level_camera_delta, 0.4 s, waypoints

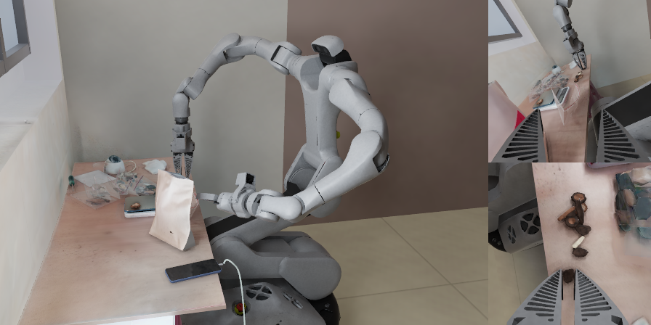R -260 816 2047, 0 100 -8, -100 0 -5, 21. L -106 715 1580, -54 32 78, 81 46 37, 103. Base. Camera 834, 0 34 94, 100 0 0

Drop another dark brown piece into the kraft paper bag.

R501496500499500499491 L500500500500500500501
